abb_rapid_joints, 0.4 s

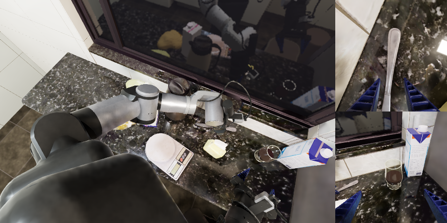R joints 9 -20 5 -135 -11 41 -80, 442 -217 180, 95 15 -27, 15 -99 -2, 103. L joints -68 22 -51 -52 54 60 87, 545 35 22, 36 -23 -91, -61 -79 -4, 40. Camera 156 -17 837, 24 33 -91, 81 -59 0
T_ROB_R: MoveAbsJ [9.4,-20.1,5.1,-134.7,-11.0,40.9,-80.1], vmax, fine, tool0;
T_ROB_R: g_MoveTo 103.4;
T_ROB_L: MoveAbsJ [-67.8,21.6,-51.0,-51.5,53.5,59.6,86.6], vmax, fine, tool0;
T_ROB_L: g_MoveTo 39.7;

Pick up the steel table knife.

T_ROB_L: MoveAbsJ [-68.0,20.8,-50.6,-48.8,54.6,58.1,89.2], vmax, fine, tool0;
